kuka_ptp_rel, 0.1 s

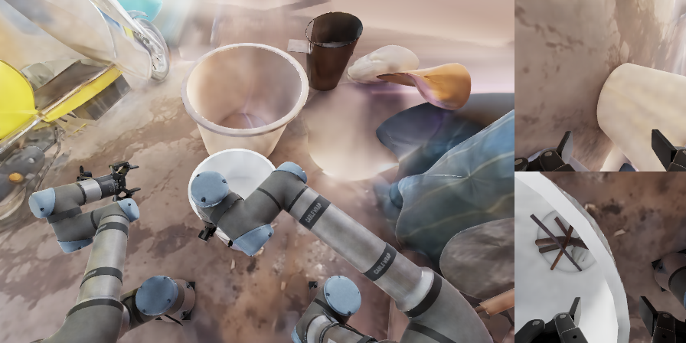R joints 138 -105 102 -97 -90 161, 185 101 353, 13 14 -98, -91 40 -6, 69. L joints 114 -110 133 -149 -130 -65, 400 441 303, 68 -40 -62, 65 -8 76, 88. Camera -88 -49 1058, 56 2 -83, 0 -100 -2

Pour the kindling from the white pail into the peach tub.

R: PTP_REL {A1 0.05, A2 0.02, A3 0.01, A4 -0.04, A5 -0.01, A6 0.06}
R: GRIP(28.5)
